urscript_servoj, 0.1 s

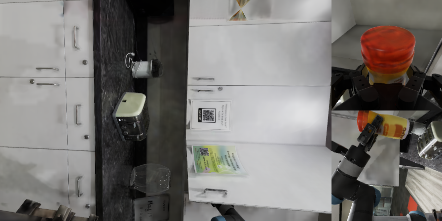R joints -251 -95 100 -154 -56 -18, 443 -461 607, 75 -49 -43, -55 -83 -1, 70. Camera 194 561 394, 67 -73 -9, 8 -5 100
servoj([-4.3818, -1.6609, 1.7498, -2.6834, -0.9854, -0.3148])
rq_move(45)

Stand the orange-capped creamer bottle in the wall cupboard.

servoj([-4.3207, -1.6347, 1.6160, -2.6150, -1.0791, -0.2548])
rq_move(165)
